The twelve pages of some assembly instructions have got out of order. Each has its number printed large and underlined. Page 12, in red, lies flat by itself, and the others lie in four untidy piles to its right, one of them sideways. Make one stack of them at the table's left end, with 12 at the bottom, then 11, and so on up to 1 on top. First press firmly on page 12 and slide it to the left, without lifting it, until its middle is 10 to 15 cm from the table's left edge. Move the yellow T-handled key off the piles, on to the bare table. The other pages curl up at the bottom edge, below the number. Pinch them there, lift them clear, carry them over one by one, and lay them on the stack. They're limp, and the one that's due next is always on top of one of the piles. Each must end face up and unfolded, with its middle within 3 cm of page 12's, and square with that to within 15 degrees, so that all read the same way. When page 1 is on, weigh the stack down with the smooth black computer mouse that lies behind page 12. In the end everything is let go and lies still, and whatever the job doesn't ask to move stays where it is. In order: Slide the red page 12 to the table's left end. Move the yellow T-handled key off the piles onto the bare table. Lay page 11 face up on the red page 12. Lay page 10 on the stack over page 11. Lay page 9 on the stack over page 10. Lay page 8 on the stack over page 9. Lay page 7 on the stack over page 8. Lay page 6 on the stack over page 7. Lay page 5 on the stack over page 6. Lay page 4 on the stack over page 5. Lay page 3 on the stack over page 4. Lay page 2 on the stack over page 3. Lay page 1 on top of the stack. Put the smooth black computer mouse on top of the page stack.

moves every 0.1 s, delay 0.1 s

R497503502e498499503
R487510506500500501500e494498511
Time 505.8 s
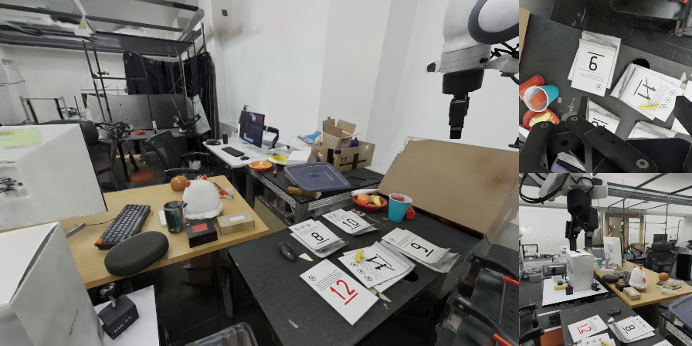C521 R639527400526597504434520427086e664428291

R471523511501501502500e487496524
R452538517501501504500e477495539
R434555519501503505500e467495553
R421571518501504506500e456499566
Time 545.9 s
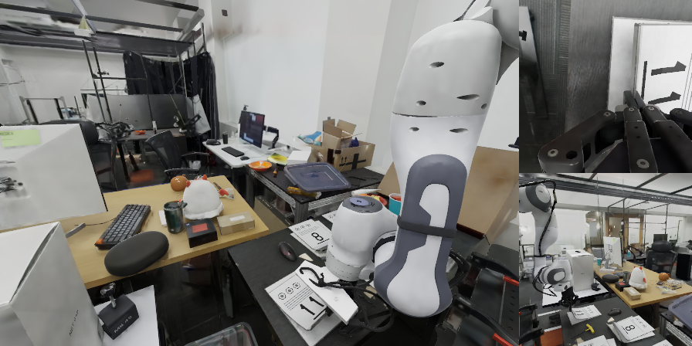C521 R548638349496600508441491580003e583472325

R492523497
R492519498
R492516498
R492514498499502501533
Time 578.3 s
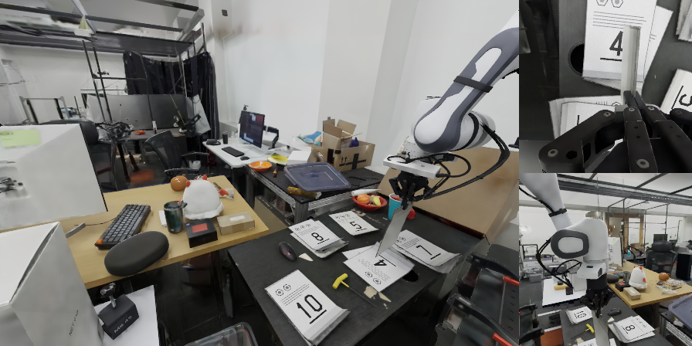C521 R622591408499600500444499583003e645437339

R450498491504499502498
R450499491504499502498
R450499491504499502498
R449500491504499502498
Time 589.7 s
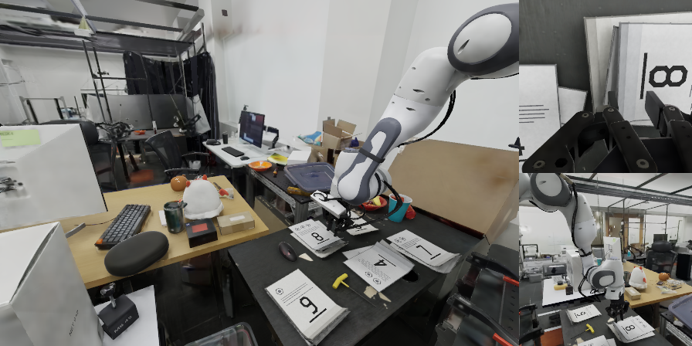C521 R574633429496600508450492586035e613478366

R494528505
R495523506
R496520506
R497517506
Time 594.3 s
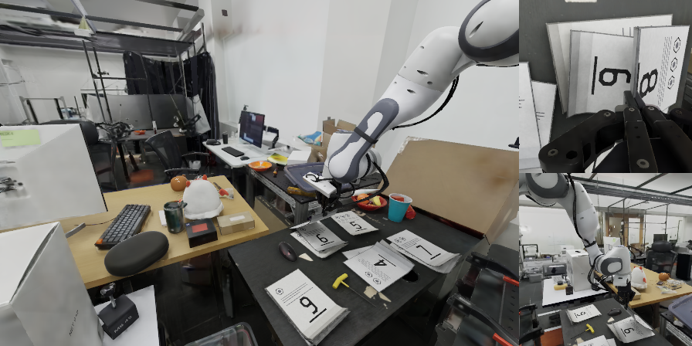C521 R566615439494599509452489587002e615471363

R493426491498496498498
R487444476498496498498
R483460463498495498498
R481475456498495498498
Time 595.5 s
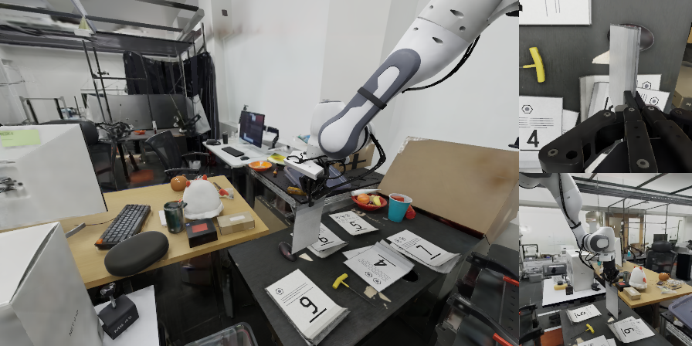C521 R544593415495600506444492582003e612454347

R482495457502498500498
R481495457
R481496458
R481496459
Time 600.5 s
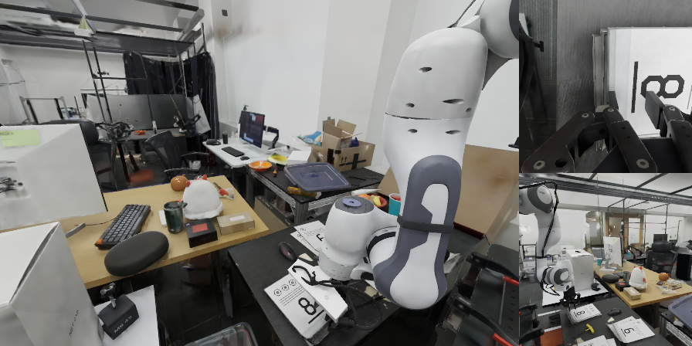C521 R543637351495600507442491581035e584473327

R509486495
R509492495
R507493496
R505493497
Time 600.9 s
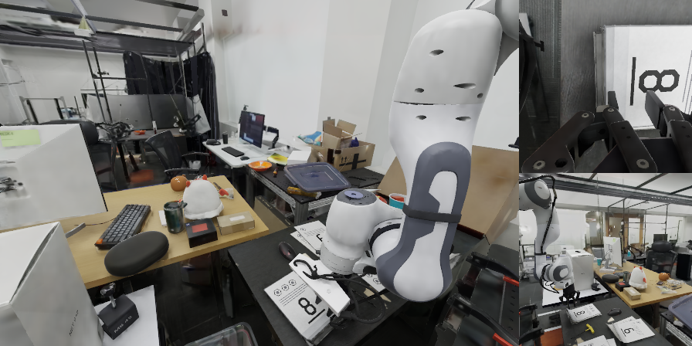C521 R544633350496600507443492581035e586469327

R502493498
R500495499
R499498500
hold
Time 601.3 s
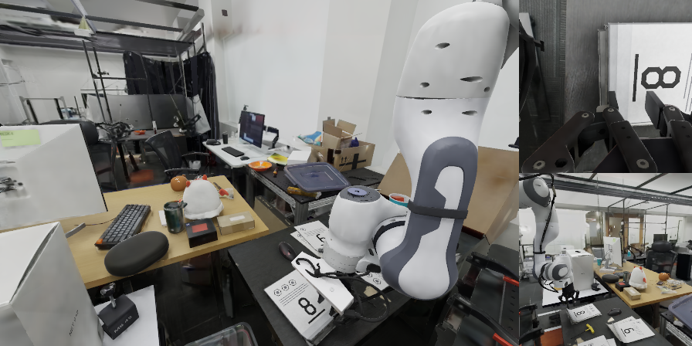C521 R545632350495600507443492581035e586467327

hold
R500502500
hold
hold
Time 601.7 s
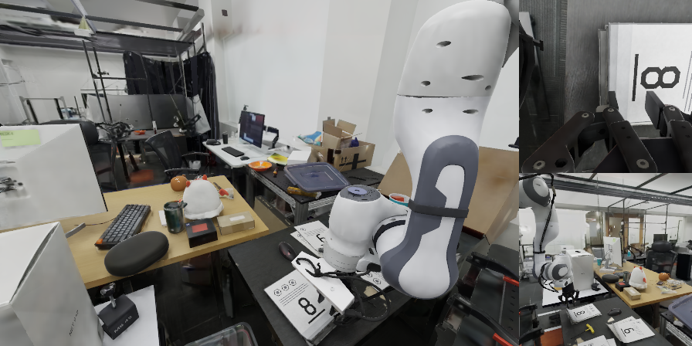C521 R545631350496600507442492581035e587467327

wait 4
Re499502501
R500502502500499500500e499502502
R501502504500498500500e500502503
R503502507500496500500e501502506
R505502511500495500500e502502509
R507502515500493500500e503502511
R508502517500492500500e505502513
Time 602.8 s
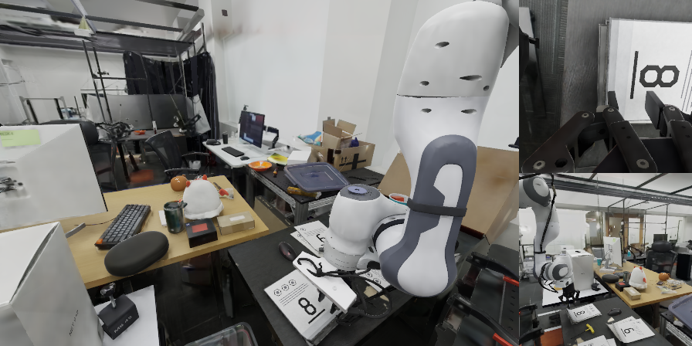C521 R546631351496600507438492578035e587467328

R509502519500491500500e506502515
R510502519500490500500e507502517
R512502520500488500500e508502518
R513502522500486500500e509502520
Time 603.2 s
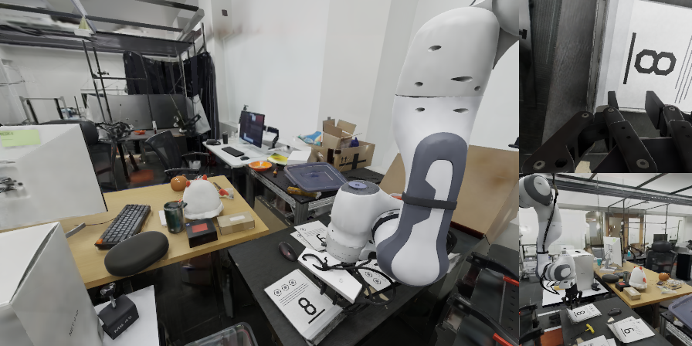C521 R549632357496600507430492571035e589467331

R515502524500485500500e510501521
R516502525500483500500e512501522
R518501526500482500500e513501523
R519501526500481499500e515501524
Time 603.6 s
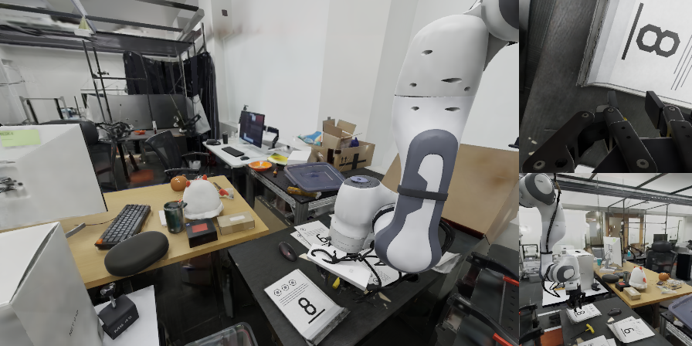C521 R554632365497600507420493559035e592467337

R521501527500480499500e516501525
R523501528500479499500e518501525
R525500531500479500500e519501525
R526500531501478500500e520501525
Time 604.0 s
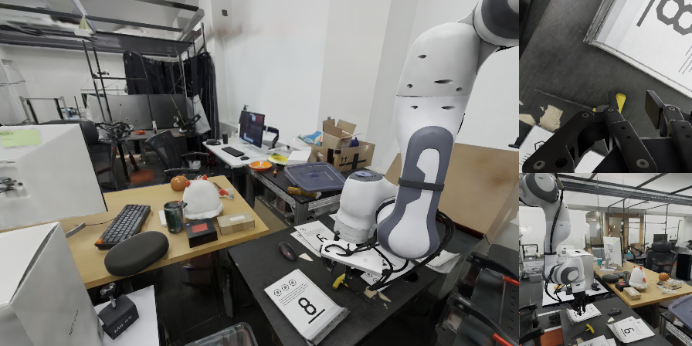C521 R561632374497600507409494541035e596467344

R527500530500477500500e522500525
R528500530501476500500e523500524
R530499530501475500500e524500524
R531499530501475500500e526500523
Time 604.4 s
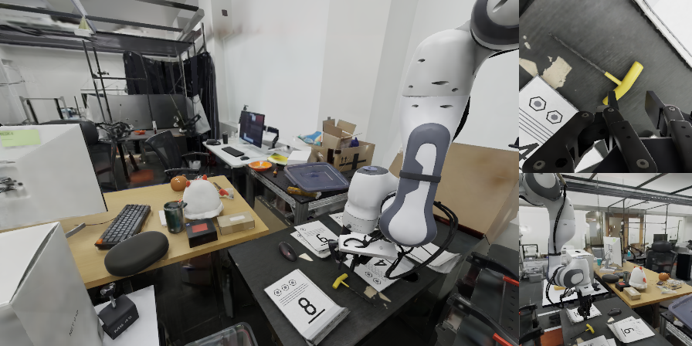C521 R571632384497600507402496518035e603467351

R533499530501474500500e528500523
R534499530501474500500e529500522
R535498529501473500500e530499521
R536498528501473500500e532499520
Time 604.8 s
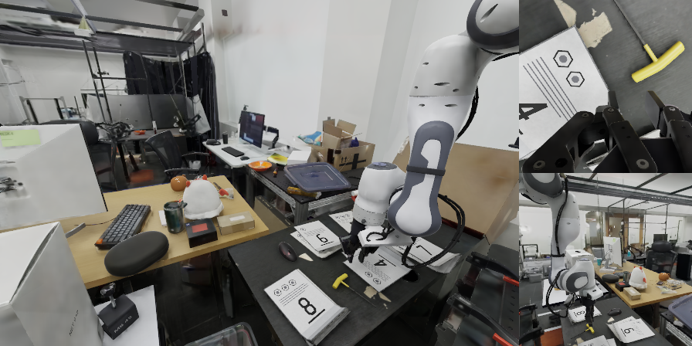C521 R583633393498600506400499492035e610467358

R537498527501473501500e533499519
R538497526501472501500e534499518
R539497525501472501500e535499517
R540497523501473501500e535498515
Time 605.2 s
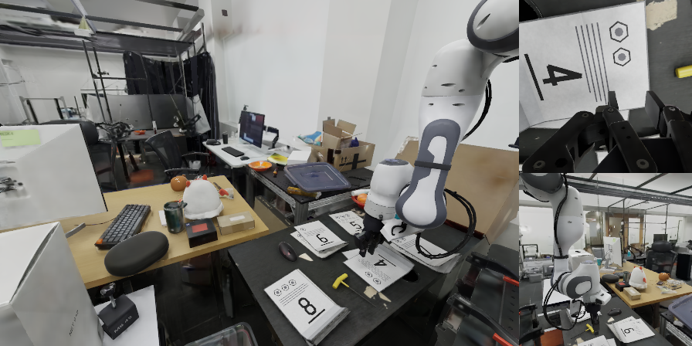C521 R597633401498600506407500463035e620468364

R541496521502473501500e536498513
R542496520502473501500e536498512
R542496518502472500500e537498510
R542495516502472501500e537497509
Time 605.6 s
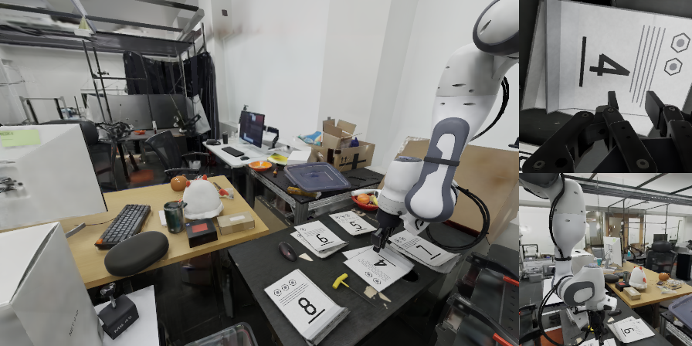C521 R611633407498600505421501439035e630468368

R543495515502473501500e537497507
R543495514502473501500e537497505
R542494512502474501500e537497504
R542494510502474500500e536497502
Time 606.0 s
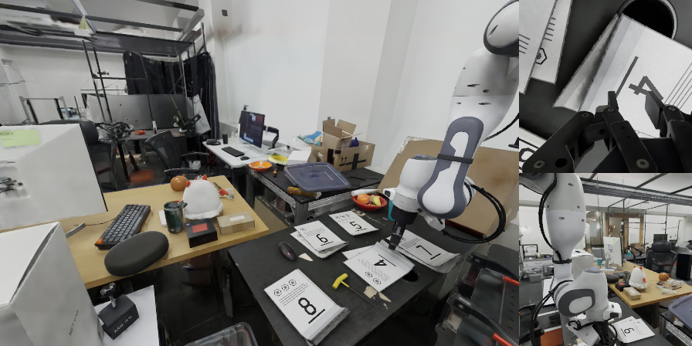C521 R626633411497600505442503419035e641468371

R541494508503474500500e535496500
R541494507503474500500e535496499
R542494507503475500500e534496498
R542494506503476500500e533497497
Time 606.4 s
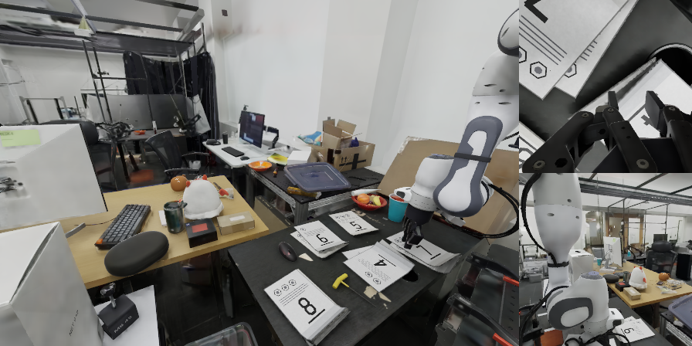C521 R640633413497600505466504406035e652468372

R540494505503476500500e532496496
R537494503503477500500e531496495
R535493502503478501500e530496494
R533493502503478501500e529496493
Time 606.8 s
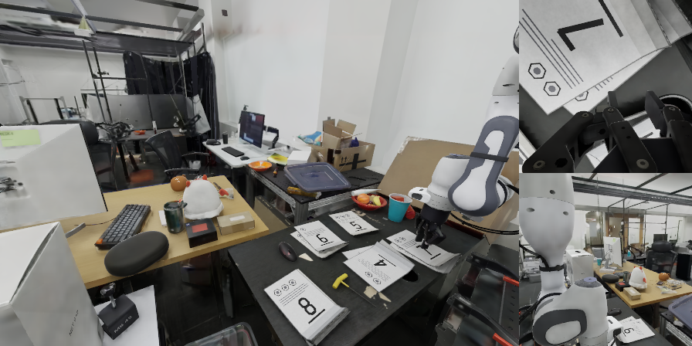C521 R653633413497600505487505401035e660468371

R532493501503479501500e528496492
R530493499503481500500e526496492
R528493498503483500500e524496491
R526493498503483500500e523496491
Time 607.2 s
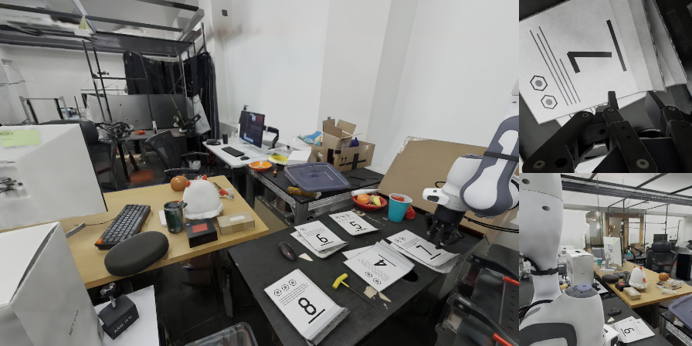C521 R666633412497600505512505401035e669468369

R526494498503484500500e521496491
R524494499503485500500e520496491
R521494499503486500500e518496491
R518494499503487501500e516496491
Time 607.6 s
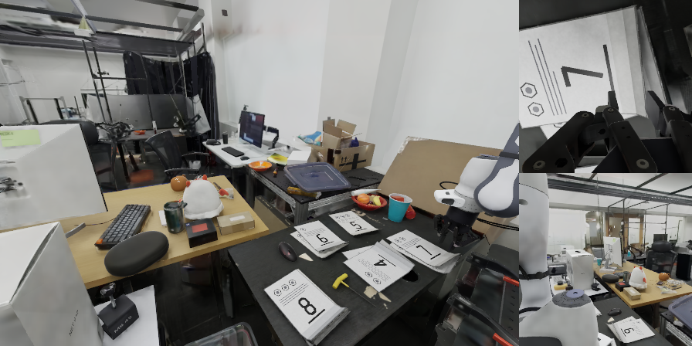C521 R674632410497600505528506404035e676467368

R516494500503489501500e514496492
R513494500503491501500e513496492
R509494500503493501500e511496493
R507494500503494501500e509496494
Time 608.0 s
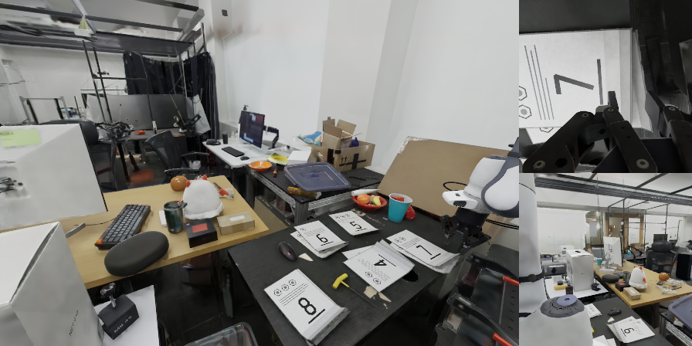C521 R681632409497600505539506408035e680467366

R504494501502495501500e507496494
R501494502502497501500e505496495
R499494502502498501500e504496496
R498494503
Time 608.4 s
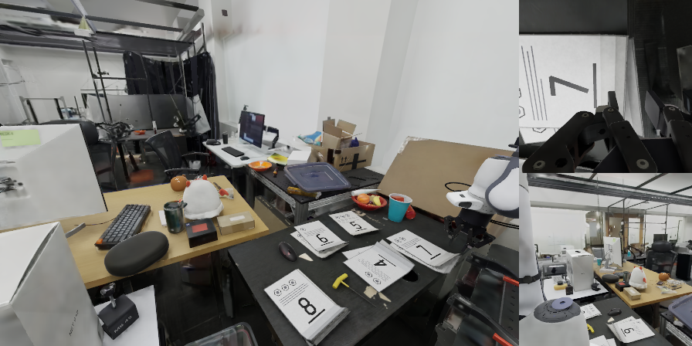C521 R683632408497600506543506410035e681467365

R498494503
R499494503
R499494503
R499495503
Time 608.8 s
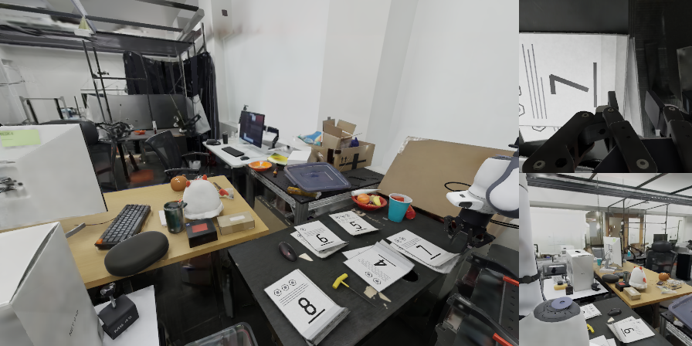C521 R683632408497600506545507411035e682467365

R499496501
R498497500
R498499499
R498500499
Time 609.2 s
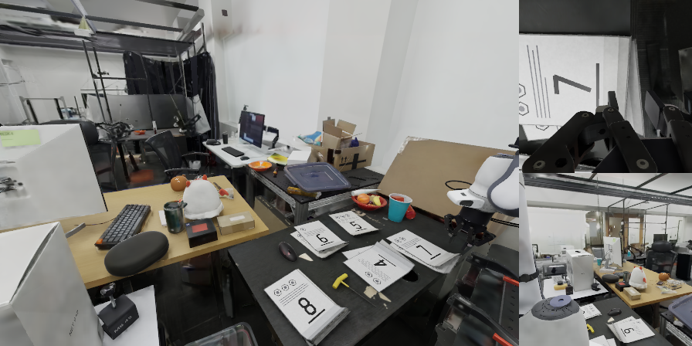C521 R683631409497600507545508411035e682466364

R498500500
hold
hold
hold
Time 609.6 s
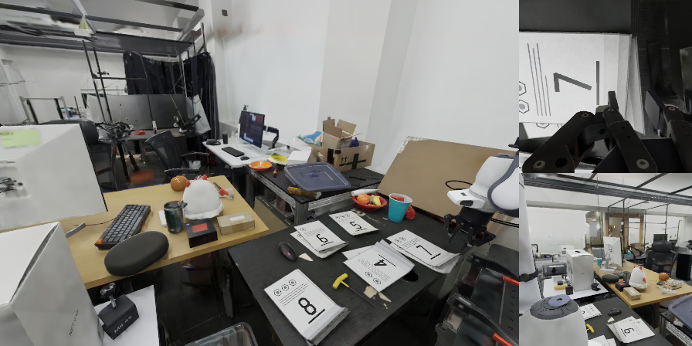C521 R682631409496600507544508411035e682467364

R499512505
R499524510
R499524510
R499532511
R500535510
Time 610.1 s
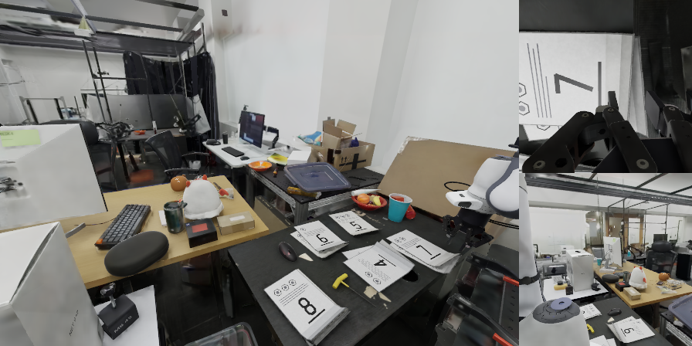C521 R681633409496600507544508411035e682469366

R502533509
R503530508
R504527507
R505524506
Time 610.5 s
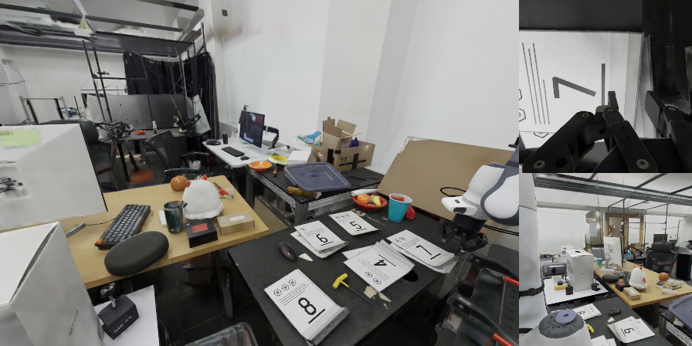C521 R680639410495600507544509411035e682474369

R505523506
R505519505
R505519505
R504519504
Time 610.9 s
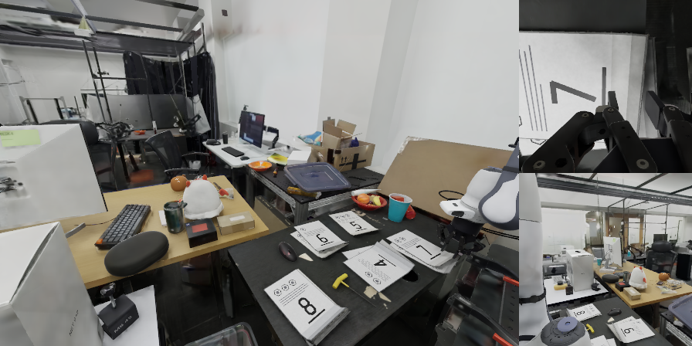C521 R680643411495600507544509411035e682478370

R504517504
R504517503
R504516503
R505516503
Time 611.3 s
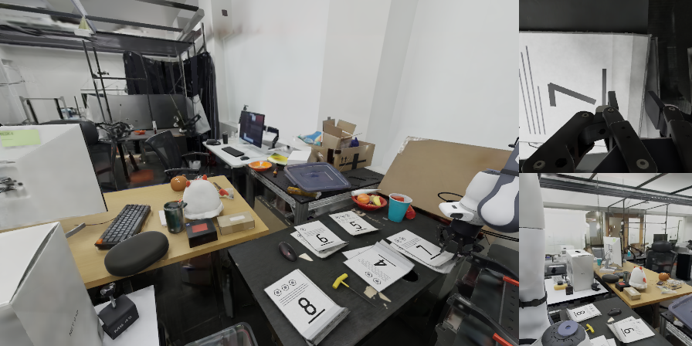C521 R680645411495600507544509411035e682479371

R505515503
R505514503
R504513503
R504512503
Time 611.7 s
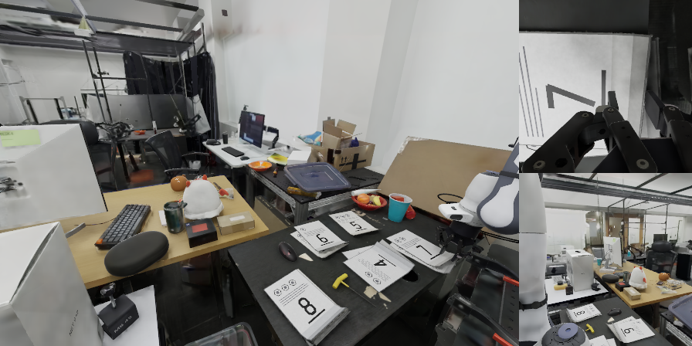C521 R680646411495600507544509411035e682481372

R504512503
R505511503500501498465
R505511503500501498465
R504510503500500499468
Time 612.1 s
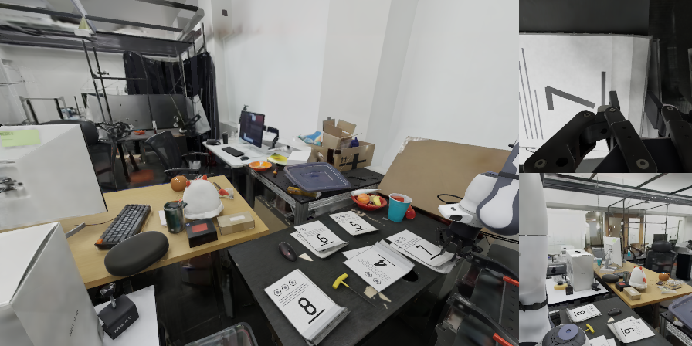C521 R681647411495600507544509411027e681482372

R502507502500500499478
R501504501500500500488
hold
hold
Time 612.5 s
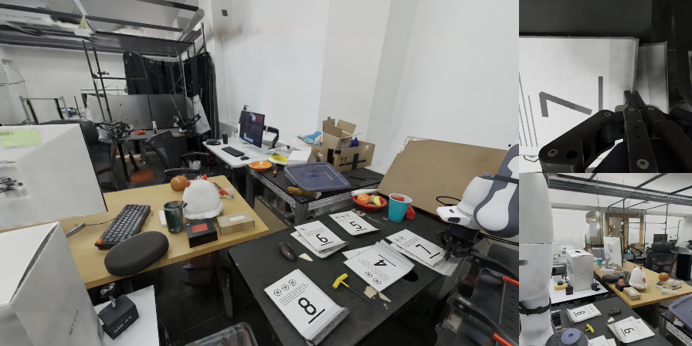C521 R681649412496600507544508410002e680484374

hold
hold
hold
hold
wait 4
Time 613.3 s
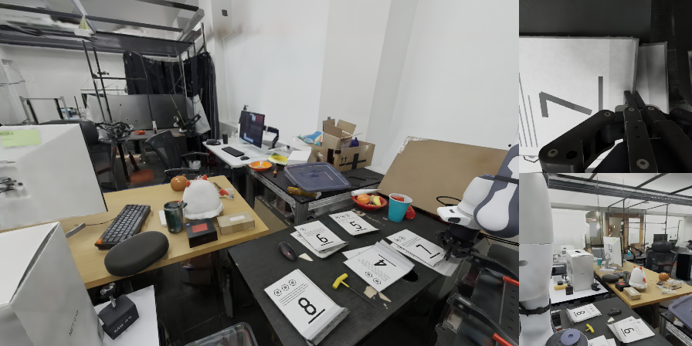C521 R681649412496600507543508410002e680484374

hold
hold
hold
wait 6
R499488500
